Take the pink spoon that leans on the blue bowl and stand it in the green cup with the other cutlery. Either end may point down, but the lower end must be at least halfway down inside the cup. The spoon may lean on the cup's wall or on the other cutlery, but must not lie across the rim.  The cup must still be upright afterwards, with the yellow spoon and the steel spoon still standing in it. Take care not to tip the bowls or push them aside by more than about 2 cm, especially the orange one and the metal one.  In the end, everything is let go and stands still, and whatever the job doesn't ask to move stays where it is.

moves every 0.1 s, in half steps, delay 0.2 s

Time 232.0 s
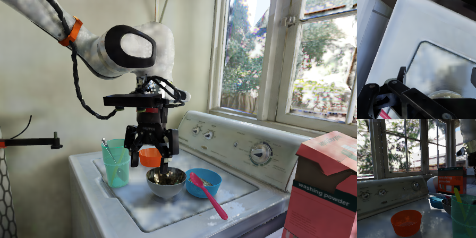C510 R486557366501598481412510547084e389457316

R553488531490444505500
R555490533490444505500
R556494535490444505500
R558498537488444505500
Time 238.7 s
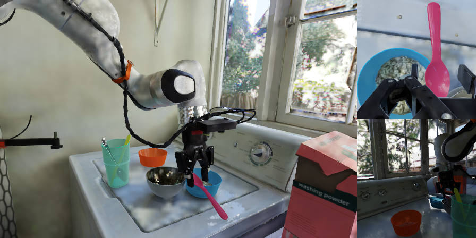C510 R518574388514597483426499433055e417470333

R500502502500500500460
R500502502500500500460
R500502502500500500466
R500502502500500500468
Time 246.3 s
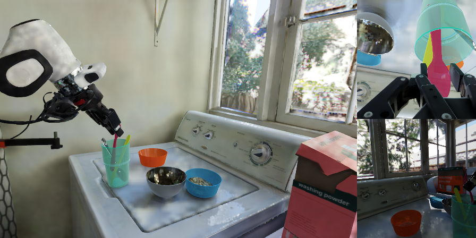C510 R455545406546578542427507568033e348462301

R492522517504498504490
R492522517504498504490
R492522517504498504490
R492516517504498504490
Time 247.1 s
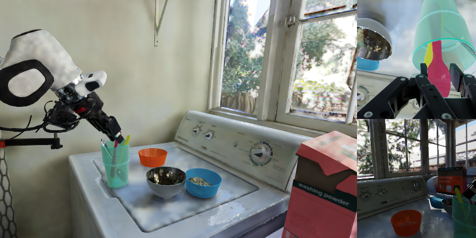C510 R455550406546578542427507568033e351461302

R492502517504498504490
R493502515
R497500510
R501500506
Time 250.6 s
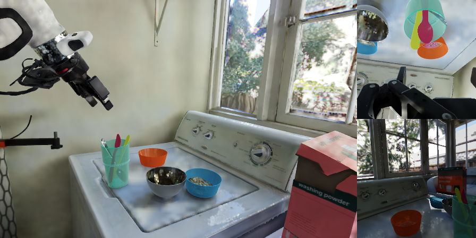C510 R445524402543578546425501567084e337471288

R509506487496504496500
R509506487496504496500
R509504487496504496500
R507504489
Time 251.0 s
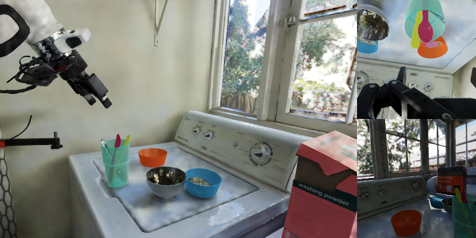C510 R445524402543578546425502566084e336472287

R505502493
R504500496
R502500496
hold
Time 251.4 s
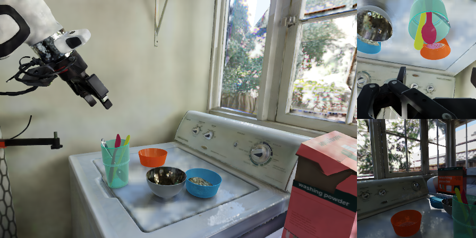C510 R446525401544578544426504567084e336472287

hold
hold
hold
hold
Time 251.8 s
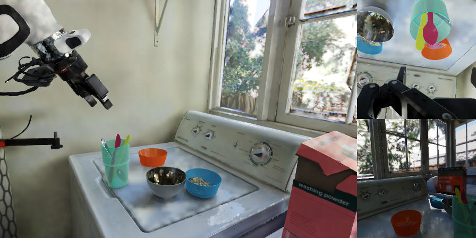C510 R446525400545578544427504568084e335472287

hold
hold
hold
hold
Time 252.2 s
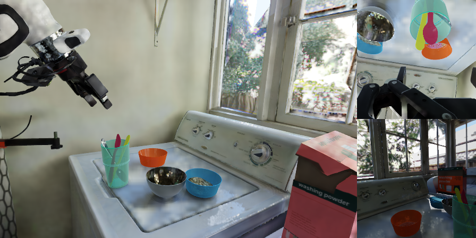C510 R446525400545578544427504568084e335472287

hold
hold
hold
hold
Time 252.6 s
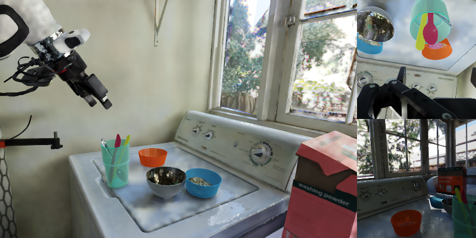C510 R446525400545578544427504568084e335472287

hold
hold
hold
hold
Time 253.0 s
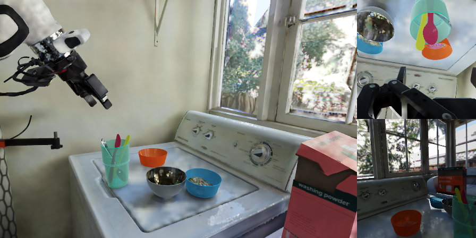C510 R446525400545578544427504568084e335472287

hold
hold
hold
hold
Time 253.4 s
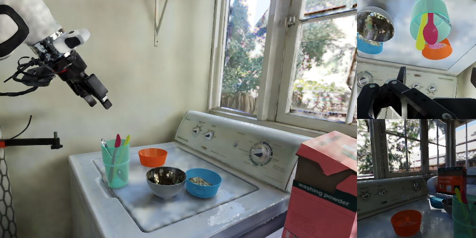C510 R446525400545578544427504568084e335472287

done
